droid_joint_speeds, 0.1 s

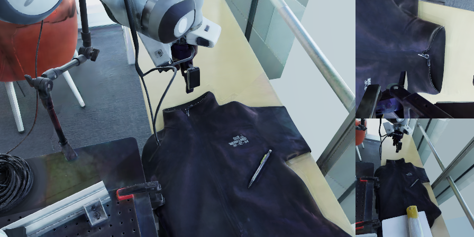R joints 40 33 1 -109 -2 143 31, 472 416 177, 0 0 -100, -21 98 0, 89. Camera 321 -222 867, 13 59 -80, 98 -21 0

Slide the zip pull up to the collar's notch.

[0.00, -0.01, 0.00, -0.01, 0.00, 0.01, 0.00, 0.00]
